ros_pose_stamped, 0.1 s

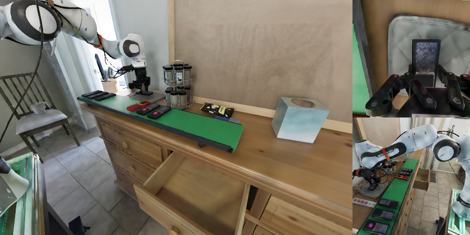R 712 232 49, -1 -3 -100, 97 25 -2, 53. Camera 250 -611 335, 59 66 -47, 73 -68 -4
pose: {position: {x: 0.7120, y: 0.2316, z: 0.0490}, orientation: {x: 0.611, y: 0.792, z: -0.018, w: 0.005}}
gripper: {position: 0.0529}

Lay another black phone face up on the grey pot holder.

pose: {position: {x: 0.7151, y: 0.2365, z: 0.0392}, orientation: {x: 0.613, y: 0.790, z: 0.001, w: -0.002}}
gripper: {position: 0.0129}
